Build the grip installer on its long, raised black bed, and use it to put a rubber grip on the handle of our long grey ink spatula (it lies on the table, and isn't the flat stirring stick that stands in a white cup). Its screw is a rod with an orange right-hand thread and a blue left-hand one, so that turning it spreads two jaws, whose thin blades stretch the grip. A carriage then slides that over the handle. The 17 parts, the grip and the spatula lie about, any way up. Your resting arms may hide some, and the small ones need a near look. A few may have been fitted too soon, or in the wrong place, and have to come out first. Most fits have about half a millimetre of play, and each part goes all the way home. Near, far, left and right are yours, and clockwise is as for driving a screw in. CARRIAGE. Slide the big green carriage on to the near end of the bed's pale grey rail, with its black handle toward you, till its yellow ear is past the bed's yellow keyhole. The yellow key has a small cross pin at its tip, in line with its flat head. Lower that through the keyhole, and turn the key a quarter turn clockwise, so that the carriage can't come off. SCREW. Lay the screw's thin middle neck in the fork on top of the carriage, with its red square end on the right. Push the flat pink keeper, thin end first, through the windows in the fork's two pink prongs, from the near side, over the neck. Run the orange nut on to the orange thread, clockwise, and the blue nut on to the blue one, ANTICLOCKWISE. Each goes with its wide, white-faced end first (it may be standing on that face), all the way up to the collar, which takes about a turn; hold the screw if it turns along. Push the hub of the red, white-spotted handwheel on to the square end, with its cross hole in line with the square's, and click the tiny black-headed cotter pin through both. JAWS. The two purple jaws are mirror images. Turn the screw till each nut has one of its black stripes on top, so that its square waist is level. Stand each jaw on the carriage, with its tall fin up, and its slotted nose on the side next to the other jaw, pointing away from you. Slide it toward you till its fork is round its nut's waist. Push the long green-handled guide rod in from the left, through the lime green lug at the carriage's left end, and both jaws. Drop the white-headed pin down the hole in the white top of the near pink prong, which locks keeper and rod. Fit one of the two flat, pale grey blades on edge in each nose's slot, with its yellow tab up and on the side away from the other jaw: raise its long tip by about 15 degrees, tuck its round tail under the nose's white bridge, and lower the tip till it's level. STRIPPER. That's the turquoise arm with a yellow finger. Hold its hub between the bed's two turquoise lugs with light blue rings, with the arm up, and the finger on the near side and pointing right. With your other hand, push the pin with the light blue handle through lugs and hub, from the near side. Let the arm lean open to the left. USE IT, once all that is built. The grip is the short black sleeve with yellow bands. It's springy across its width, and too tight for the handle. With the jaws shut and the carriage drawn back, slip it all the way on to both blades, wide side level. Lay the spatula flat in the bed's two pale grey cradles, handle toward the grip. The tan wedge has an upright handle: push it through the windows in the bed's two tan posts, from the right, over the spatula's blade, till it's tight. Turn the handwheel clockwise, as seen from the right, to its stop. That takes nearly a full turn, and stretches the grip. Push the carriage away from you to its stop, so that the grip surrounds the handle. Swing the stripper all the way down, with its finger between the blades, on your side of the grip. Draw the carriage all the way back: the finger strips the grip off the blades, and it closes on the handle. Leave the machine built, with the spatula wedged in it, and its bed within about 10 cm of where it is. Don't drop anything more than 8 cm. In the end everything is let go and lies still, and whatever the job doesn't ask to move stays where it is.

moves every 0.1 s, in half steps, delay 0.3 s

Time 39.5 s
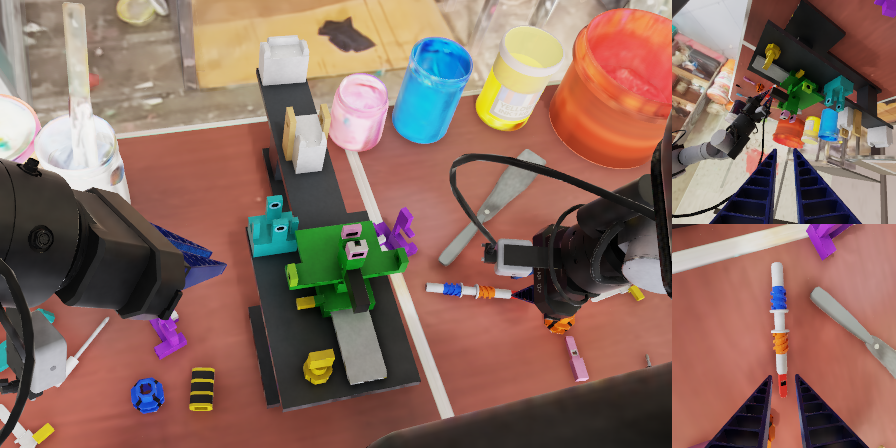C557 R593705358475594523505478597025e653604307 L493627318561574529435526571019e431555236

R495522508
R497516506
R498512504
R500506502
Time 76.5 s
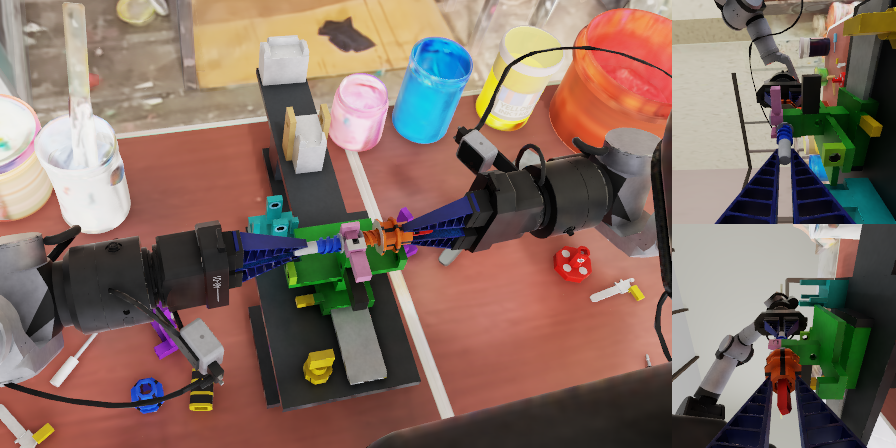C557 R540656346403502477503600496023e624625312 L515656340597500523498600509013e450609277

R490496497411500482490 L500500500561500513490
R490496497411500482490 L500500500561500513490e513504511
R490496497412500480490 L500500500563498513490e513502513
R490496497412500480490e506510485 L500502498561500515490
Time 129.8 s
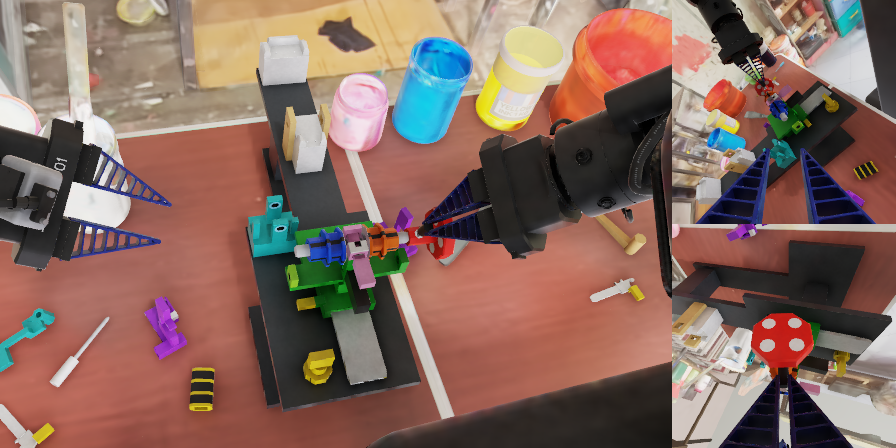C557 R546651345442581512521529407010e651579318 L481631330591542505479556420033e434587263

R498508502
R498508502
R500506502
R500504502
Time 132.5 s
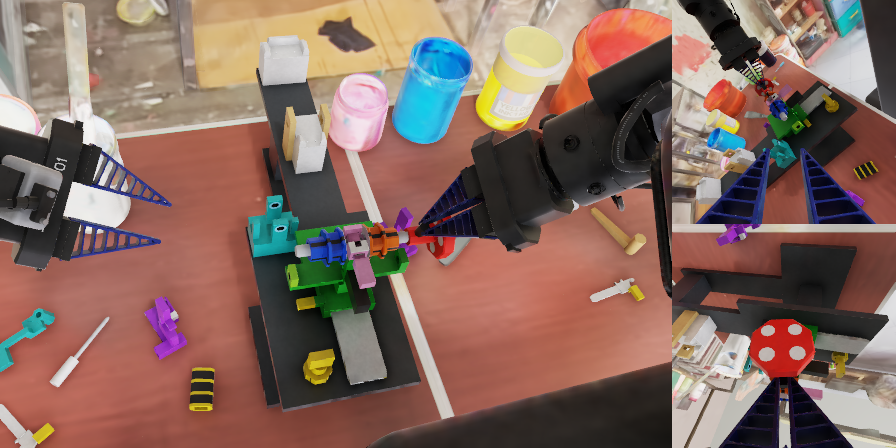C557 R546653346444583506522522405010e649580320 L481631330591542505479556420033e434587263

L499542508531524530500
R506492501 L501550510534532536500
R510484499 L497558510538540540500
R518470500 L501558512536546538500
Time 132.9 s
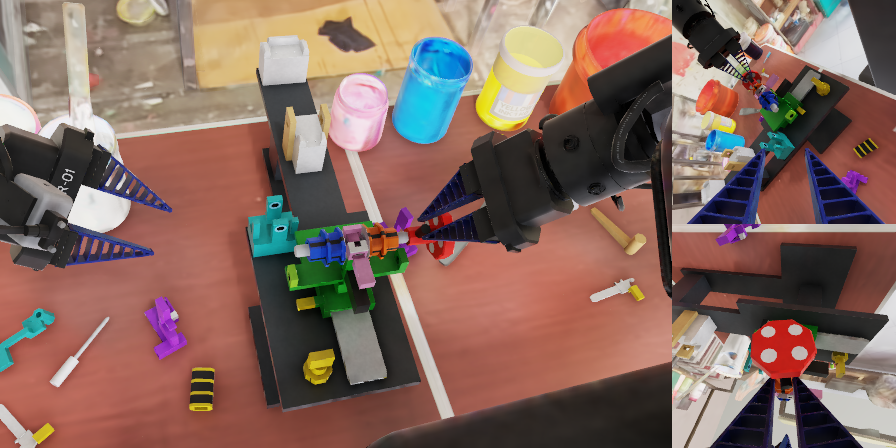C557 R546653346444583506522522405020e649580320 L480637330585553503463562431042e434586264

R525462497 L501558510532548538500
R540448488501500506500 L501558512528550537500
R551438477501500510500 L499558510526552537500
R560436470503500510500 L501558510522554537500
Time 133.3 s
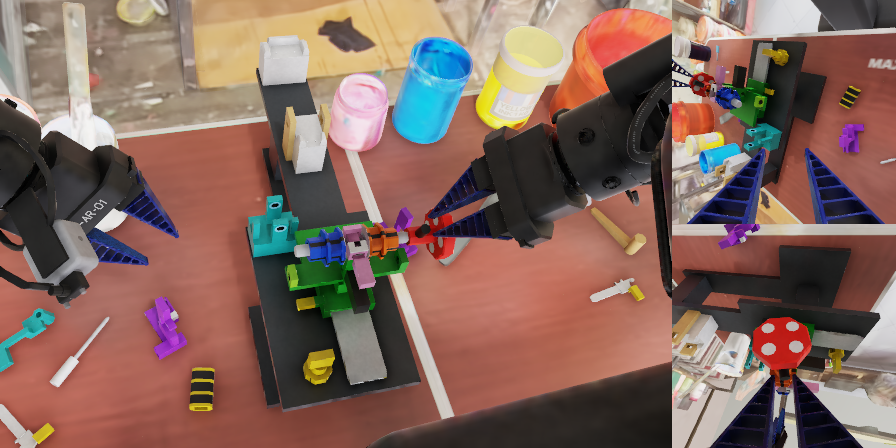C557 R549649345444583505522521405020e652577317 L478649332565576498429560464042e435585267

R562434467503500512500 L501558510518556536500
R553446472503502512500 L501558512514560536500
R545460479503504508500 L499558512510560535500
R530474481500502504500 L499558510504560535500e543528545
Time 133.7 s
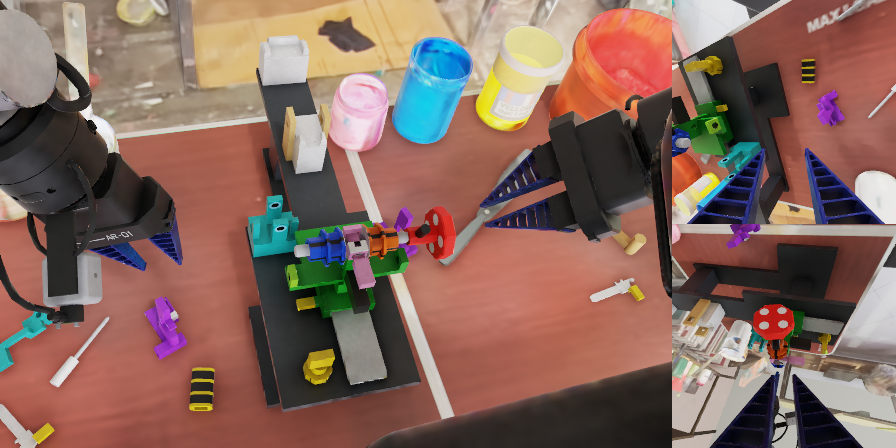C557 R559636340438578506521524405020e660564306 L477662335539592492408539507042e439586274

R519482488500500504500 L497558508500562534500e547532545
R509492493 L501554508497556528500
R504500498 L497550508495550528500
L495540508493538523500
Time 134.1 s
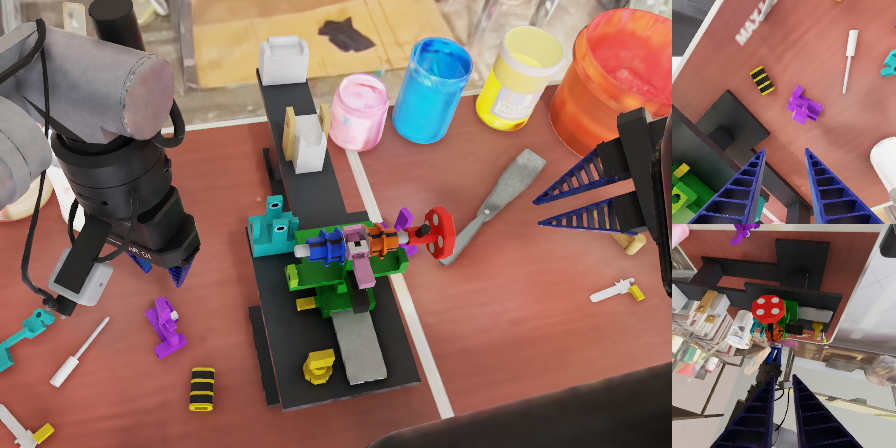C557 R567628336433574507519526405020e663551294 L476674337508599488415513550042e447590283

L498532504494532517500
L496520504494522513500
L500514502495514510500
L500506504500506504500
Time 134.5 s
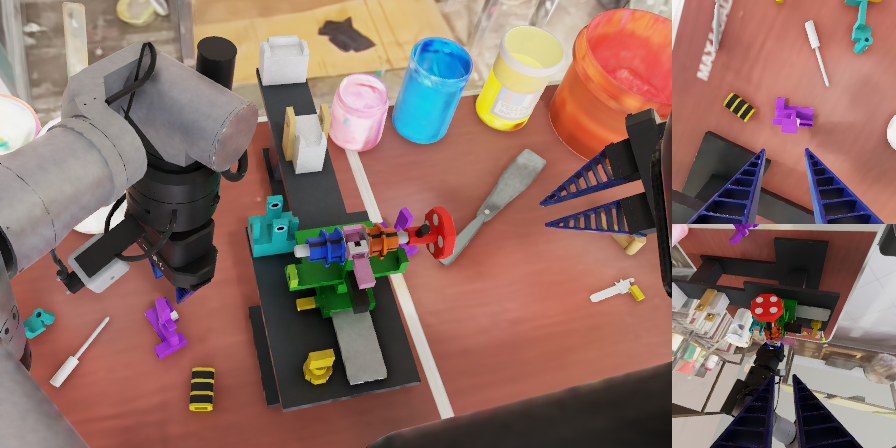C557 R568627336433574507518526405020e663549292 L475684339486598486435502576042e457594291

hold
hold
hold
hold
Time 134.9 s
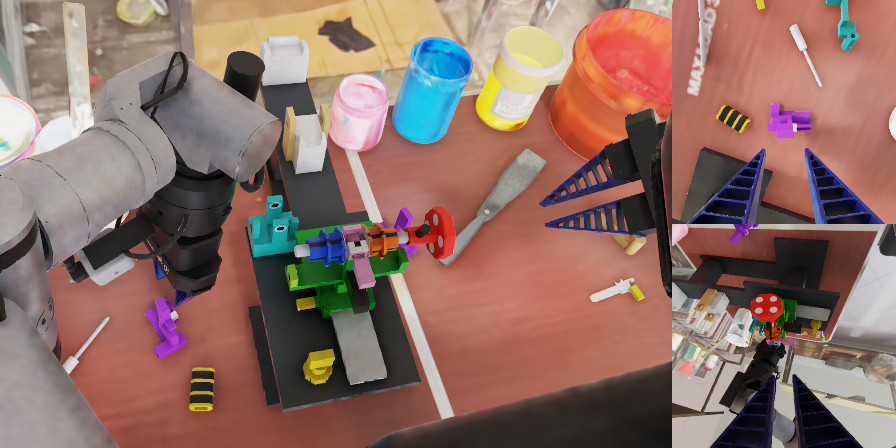C557 R568627336433574507518526405020e663549292 L475686339479597485442500582042e460596293

L496516496
L493528491
L491536489
L493536493
L495530493
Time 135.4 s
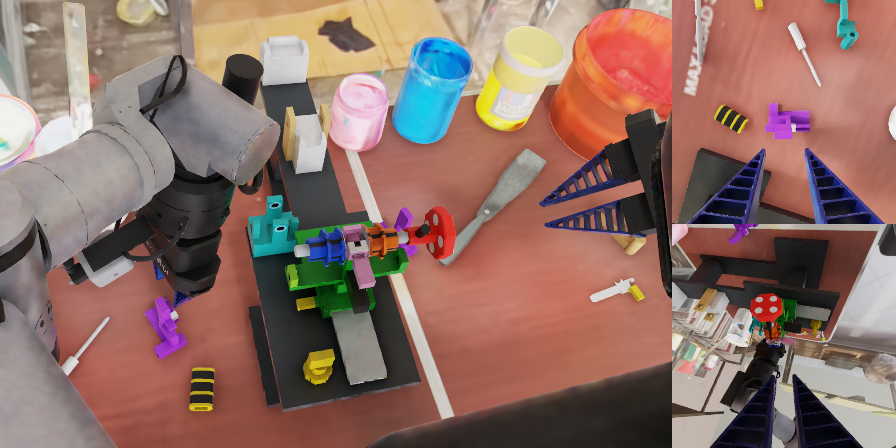C557 R568627336433574507518526405020e663549292 L474688339479597486442500582042e460596293

L495524493
L498518496
L500512496
L500506498
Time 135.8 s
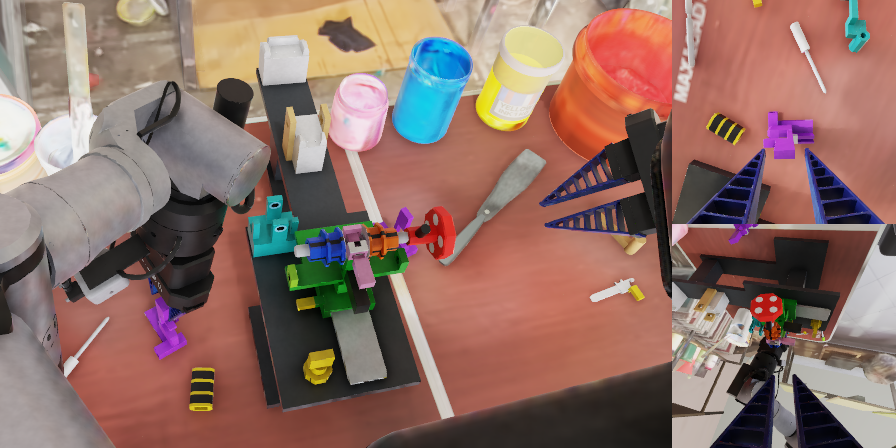C557 R568627336433574507518526405020e663549292 L473694338479597486442500581042e461599292

hold
hold
hold
L500502498500500500460
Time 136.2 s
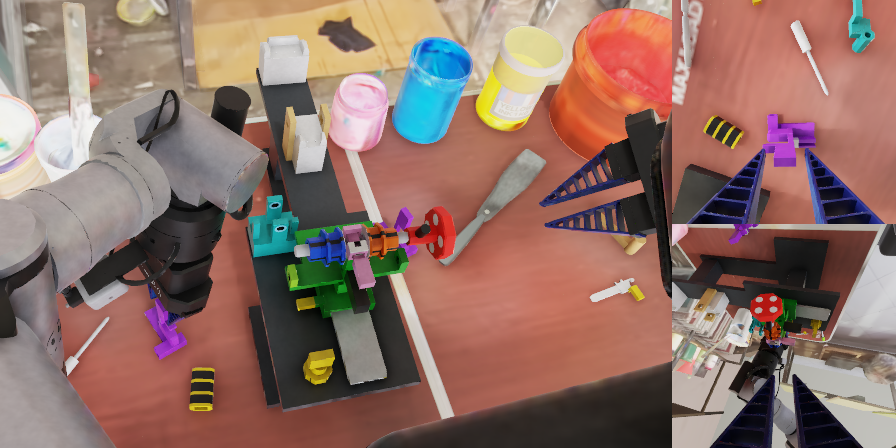C557 R568627336433574507518526405020e663549292 L472696338479597485442500581042e461600292

L500502500500500500460
L500500500500500500473
L500500500500500500481
L500500500500500500481
L500500500500500500481
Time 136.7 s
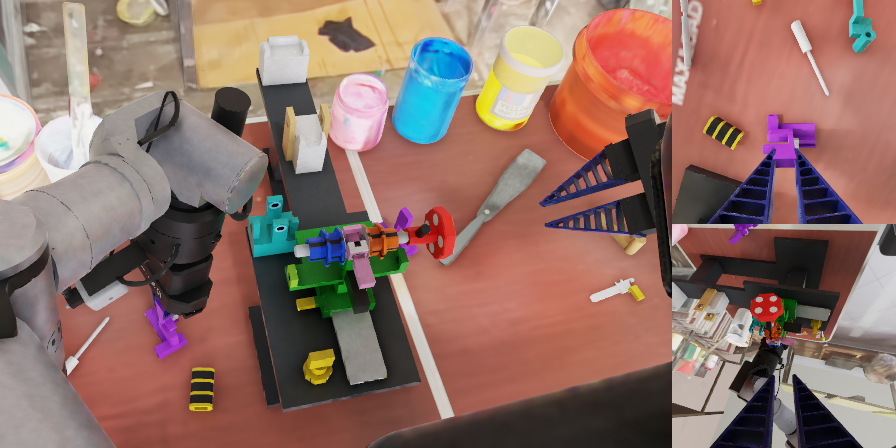C557 R568627336433574507518526405020e663549292 L472696338479597485442500582020e461600292

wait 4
L500478500
L500456500
L507426507500502500490
L517408510500506500490
L529386515502512500490
L532374516502514500490
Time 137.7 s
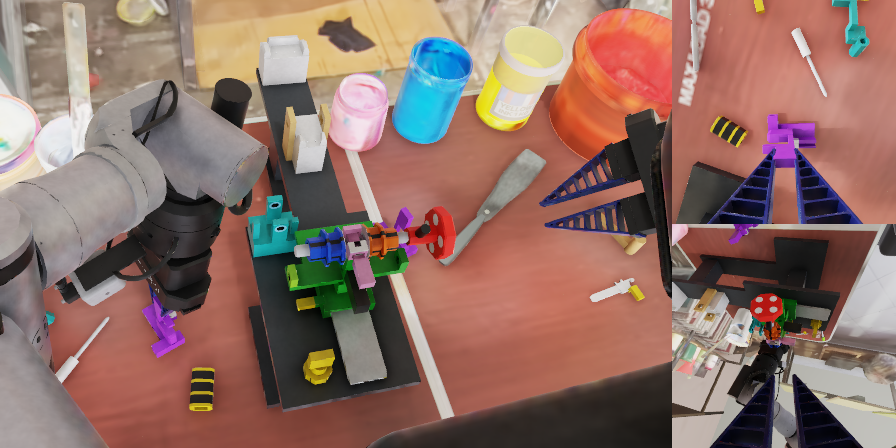C557 R568627336433574507518526405020e663549292 L472691337479597485442500582020e459597292

L536370520502516500490
L536370518502516500490
L540372518502516500490
L544374521502514500490
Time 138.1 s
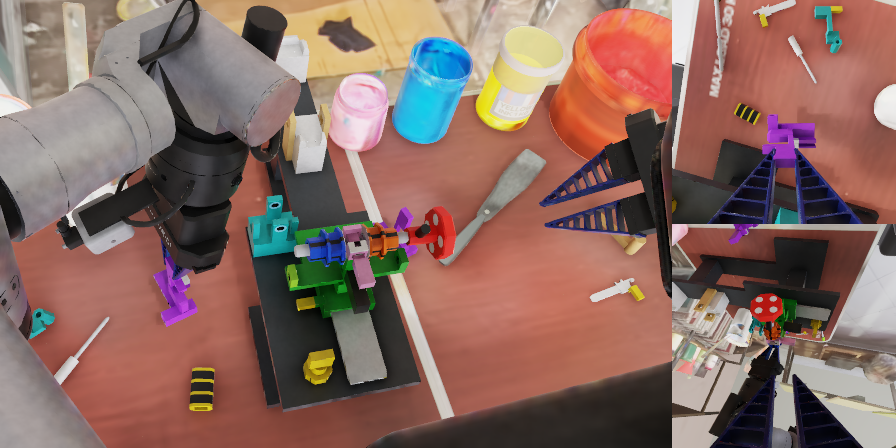C557 R568627336433574507518526405020e663549292 L477671338478596486448501585020e457588293

L577416533502514498490
L606454542502516498490
L620486547500516500490e618472545
L616496557500514502490e637476537
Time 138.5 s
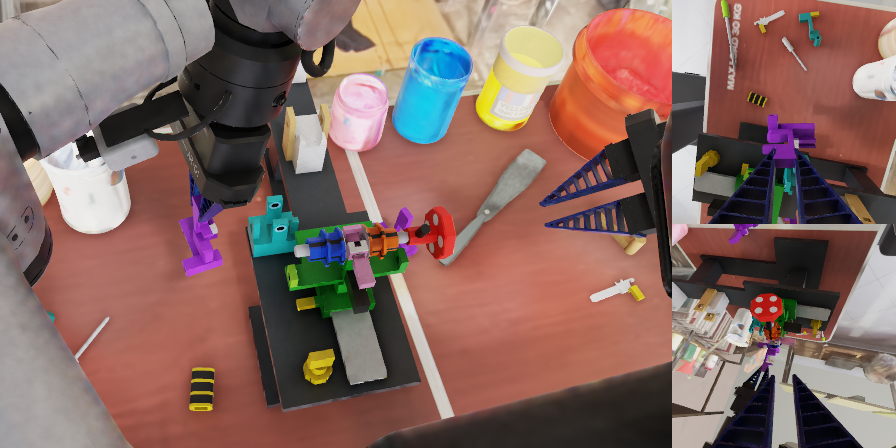C557 R568627336433574507518526405020e663549292 L487643343476596489458500591020e464575298

L598504559502512502490
Re500498498 L551502534e579504511
Re500498498 L507498511e522506502
Re500498498 L494496503e504508500
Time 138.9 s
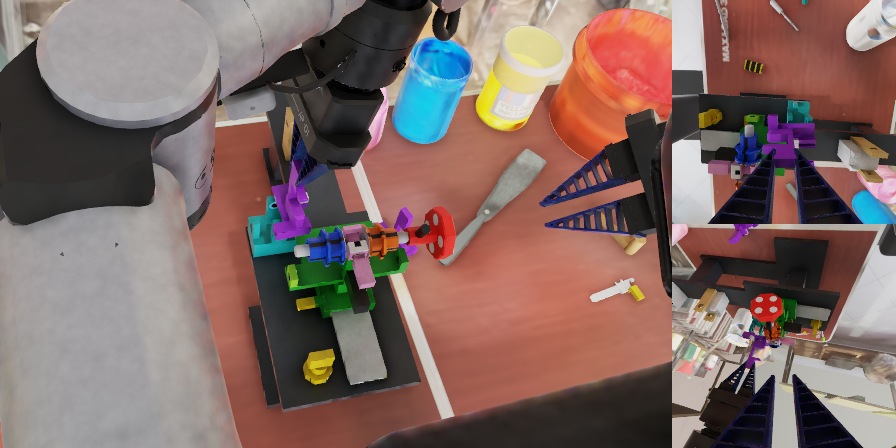C557 R568627336433574507518526405020e663549292 L509640351475596491469501595020e484571306

Re500500498 Le504512500
Re500500498 Le504512500
Re500500498 Le506512501
hold
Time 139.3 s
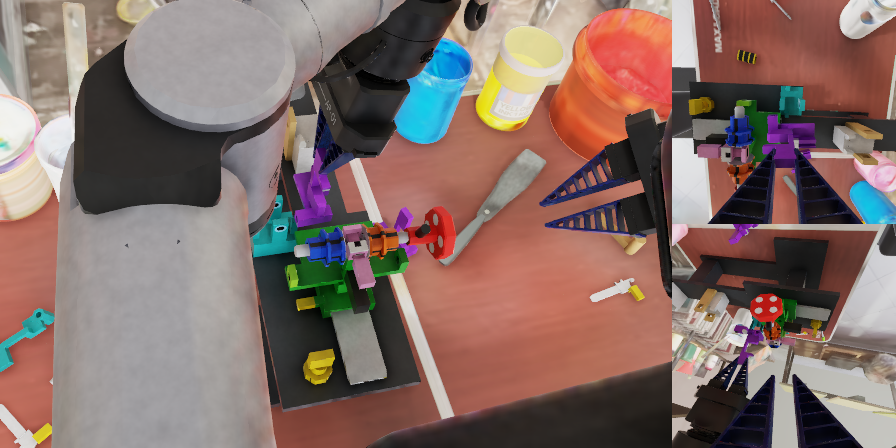C557 R568627336433574507518526405020e663549292 L515641356475597493471499596020e494572307

hold
hold
hold
hold
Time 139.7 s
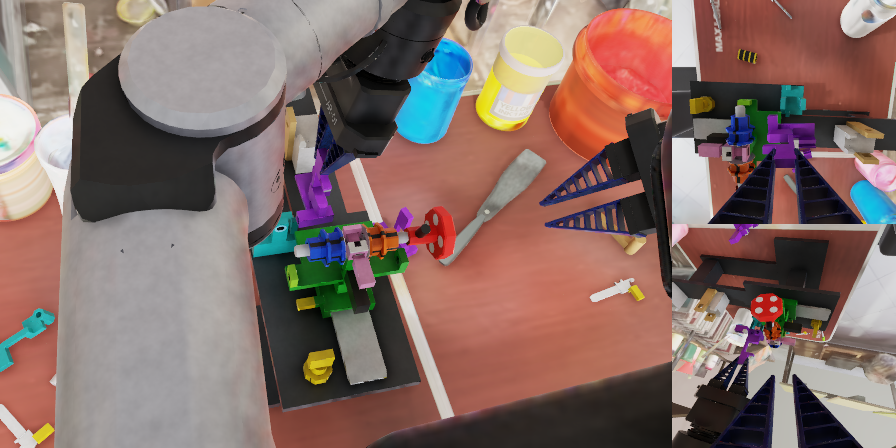C557 R568627336433574507518526405020e663549292 L515641356475597493471500596020e494574307

hold
hold
hold
L502510496
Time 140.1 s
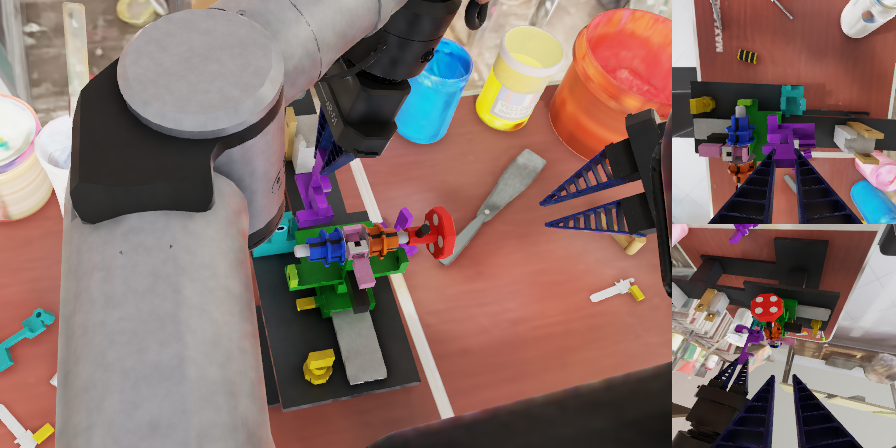C557 R568627336433574507518526405020e663549292 L515641356475597493471500596020e494574307

L505520490500504500490
L505516494
L500512496e496486500
L500514496500502500490e494482499
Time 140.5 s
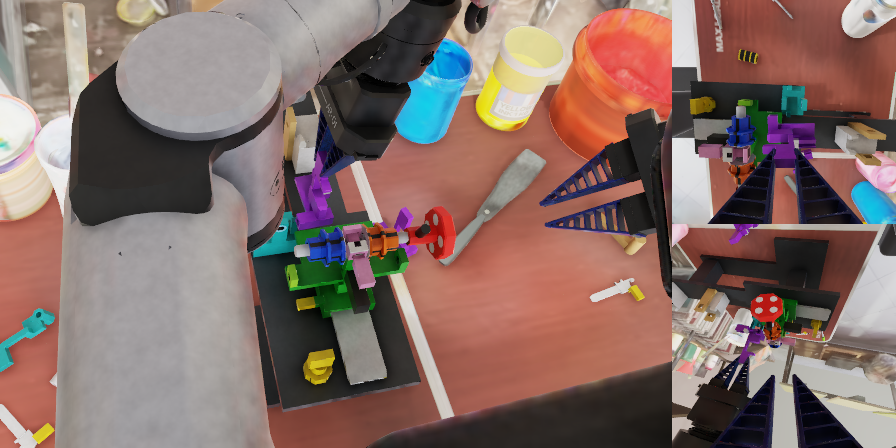C557 R568627336433574507518526405020e663549292 L516642355475597493472500596020e493574307

L496512498
L500506498
L502506498500502500490
L500510496
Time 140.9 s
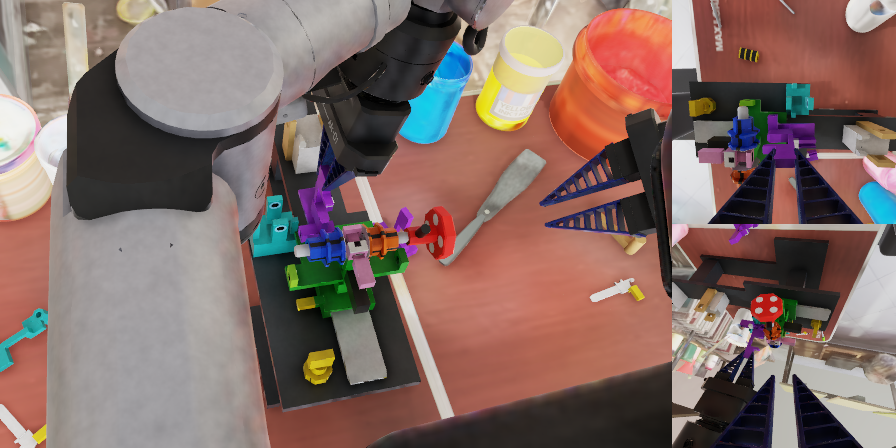C557 R568627336433574507518526405020e663549292 L516645354475597493474501596020e492574307

L500512496500504500490e496484500
L500512496e496480500
L496504502
hold
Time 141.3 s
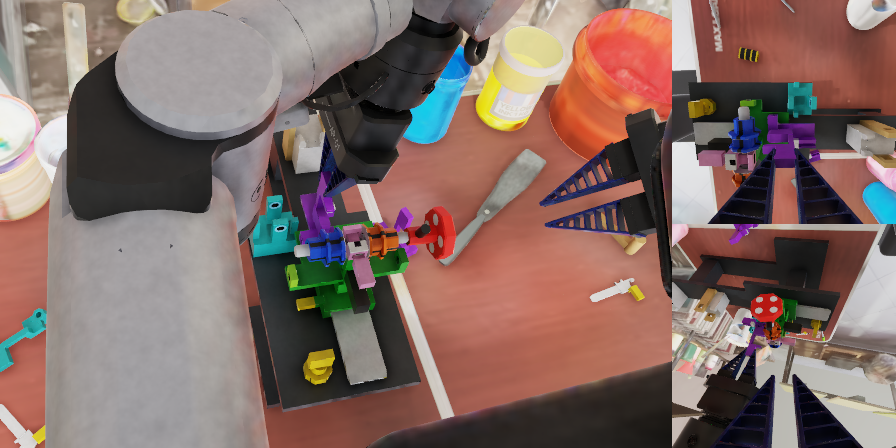C557 R568627336433574507518526405020e663549292 L517647353475597493475501597020e492574307

hold
hold
hold
L503502494
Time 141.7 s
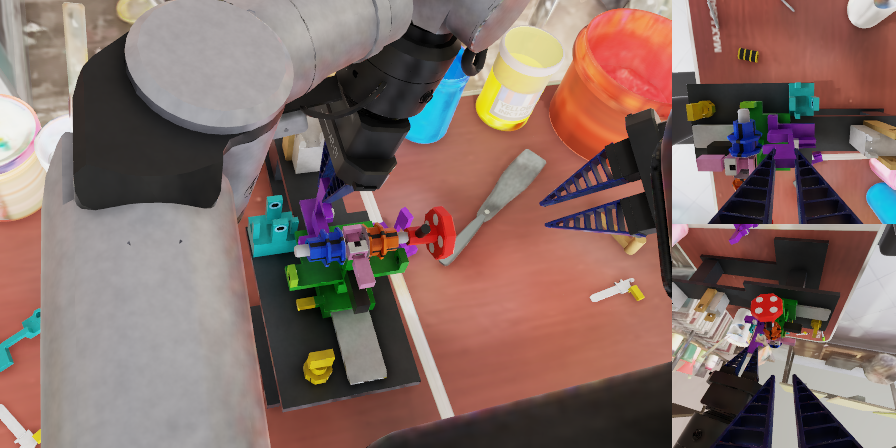C557 R568627336433574507518526405020e663549292 L517648352475596493476501597020e492572307

L504506486502502498490
L502506484
L501504488
L503502492e498484498
L501500492e498482498
L499498492
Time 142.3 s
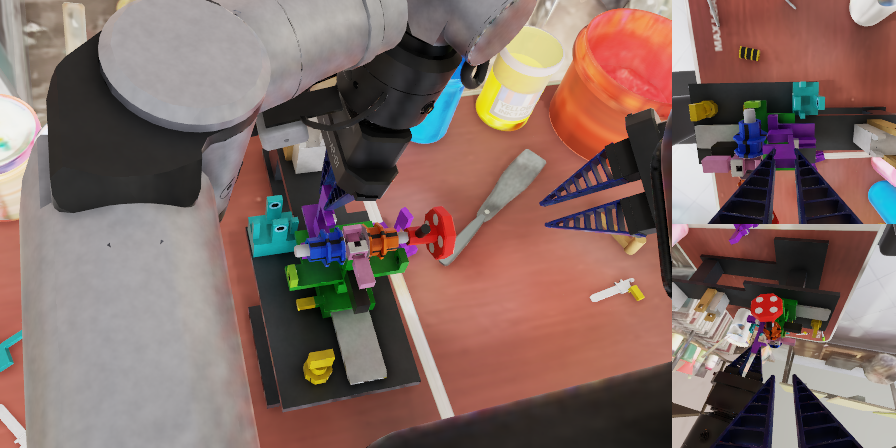C557 R568627336433574507518526405020e663549292 L518649350475597494477500597020e489571307

L501500492
L503500488
L502500484
L503500488
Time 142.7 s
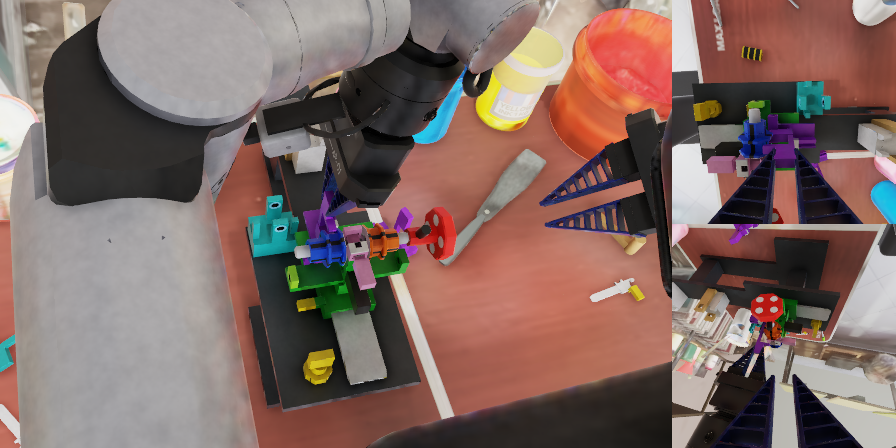C557 R568627336433574507518526405020e663549292 L518649349475597494477500597020e488569307

L503500490e500484498
L503500488e500482498
L501500488
L501500492
